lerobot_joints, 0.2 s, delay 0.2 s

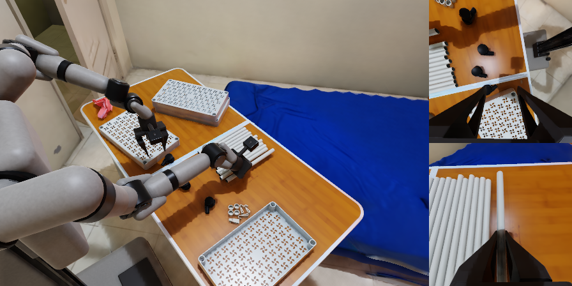R joints -4 -25 1 -74 -21 45 2, 612 -45 34, 66 3 -75, 5 -100 0, 15. L joints -32 72 -53 -132 -2 28 -58, 335 138 138, -7 -35 -94, -99 17 1, 57. Camera 134 -507 860, 40 56 -73, 82 -58 0
{"right_j1.pos": -4.1, "right_j2.pos": -24.7, "right_j3.pos": 1.1, "right_j4.pos": -74.3, "right_j5.pos": -20.9, "right_j6.pos": 44.6, "right_j7.pos": 2.3, "right_grip.pos": 16, "left_j1.pos": -32.2, "left_j2.pos": 72.2, "left_j3.pos": -53.4, "left_j4.pos": -131.9, "left_j5.pos": -2.0, "left_j6.pos": 27.9, "left_j7.pos": -58.4, "left_grip.pos": 64}

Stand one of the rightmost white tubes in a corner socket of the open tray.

{"right_j1.pos": -11.6, "right_j2.pos": -9.1, "right_j3.pos": -8.3, "right_j4.pos": -85.3, "right_j5.pos": -21.7, "right_j6.pos": 63.6, "right_j7.pos": -13.7, "right_grip.pos": 0, "left_j1.pos": -32.2, "left_j2.pos": 72.2, "left_j3.pos": -53.4, "left_j4.pos": -131.9, "left_j5.pos": -2.0, "left_j6.pos": 27.9, "left_j7.pos": -58.4, "left_grip.pos": 64}
